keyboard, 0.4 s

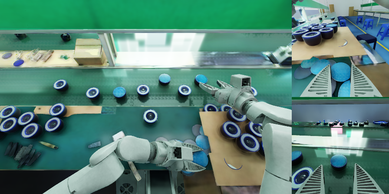R 339 512 399, -12 53 84, 99 0 14, 89. L 226 568 46, 86 51 -4, -8 5 -100, 59. Camera 593, 0 85 52, 100 0 0

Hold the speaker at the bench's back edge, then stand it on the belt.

R> a29 f1 s23 q3 z2 L> a60 r50 w24 k1 q9 j1 x5
